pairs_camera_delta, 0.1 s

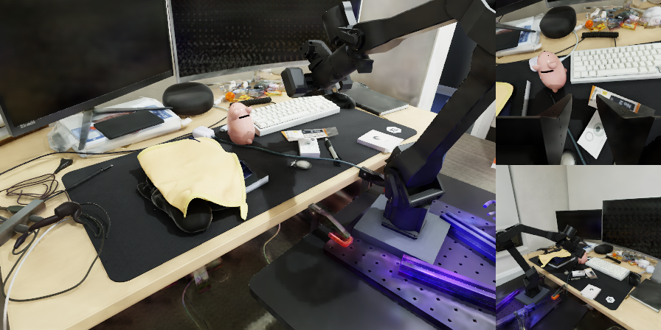R 129 -176 809, -46 25 85, 84 -18 51, 30. Camera 427, -1 -85 -52

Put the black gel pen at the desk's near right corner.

position x=+62 y=+70 z=+30 rotation rx=-17.5 ry=+20.6 rz=+2.9 grip=-1
